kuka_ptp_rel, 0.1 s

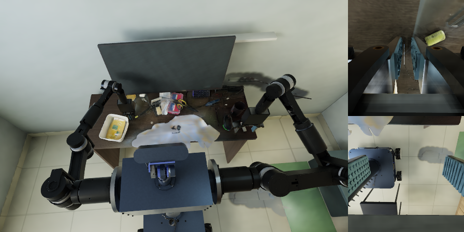R joints 29 3 -114 107 115 33, 278 -423 300, 0 4 -100, -2 -100 -4, 84. L joints 9 85 -24 93 -82 161, 576 254 20, -1 0 -100, -2 -100 0, 12. Camera -145 -32 1247, 50 -2 -87, -7 -100 -2

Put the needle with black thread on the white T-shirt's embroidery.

L: PTP_REL {A1 0.07, A2 -1.09, A3 -1.86, A4 0.17, A5 0.03, A6 -0.03}
L: GRIP(13.9)
